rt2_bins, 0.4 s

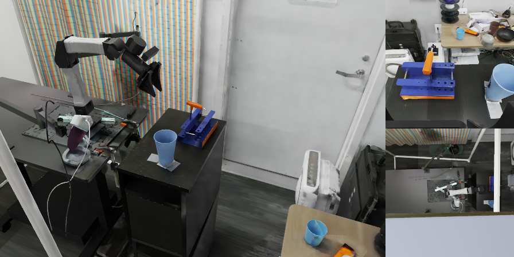R 401 37 219, 83 -2 -56, -1 -100 1, 53. Camera 982 -1000 872, -30 76 -58, 93 38 2

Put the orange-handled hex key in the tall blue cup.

0 159 147 120 127 109 126 78
